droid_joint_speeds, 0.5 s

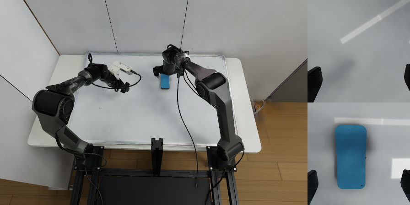R joints 33 127 -104 -10 60 35, 430 -72 83, 20 0 -98, 1 -100 1, 100. L joints -16 93 -56 -8 36 19, 343 185 121, 30 -19 -93, -52 -85 1, 99. Camera -199 -8 938, 47 1 -88, 1 -100 -1

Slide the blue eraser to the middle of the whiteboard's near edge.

[0.03, 0.11, -0.08, 0.00, 0.00, 0.04, 0.00, 0.00, 0.00, 0.00, 0.00, 0.00, 0.00, 0.00]
